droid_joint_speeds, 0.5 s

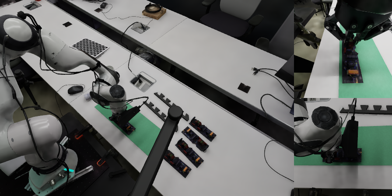R joints 66 48 -50 -144 96 136 -156, 379 35 46, -1 18 -98, 100 0 -1, 23. Camera 145 -435 977, 41 39 -82, 69 -73 0

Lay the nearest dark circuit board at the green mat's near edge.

[0.03, 0.02, -0.02, -0.01, 0.02, -0.01, 0.01, 0.27]
